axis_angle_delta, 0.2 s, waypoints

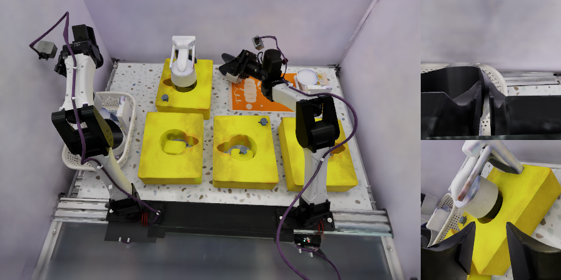R 544 -13 193, 60 80 -9, 54 -49 -68, 42. L 407 537 242, 12 83 -54, 99 -3 16, 9. Camera -165 18 893, 47 3 -88, 4 -100 -1

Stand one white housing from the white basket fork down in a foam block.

right position: -1.1 0.8 2.3; rotation: 0.41 0.88 0.25 6.0; gripper: 3.6
left position: 2.8 -1.6 3.9; rotation: -0.08 -0.97 -0.22 10.7; gripper: 0.0
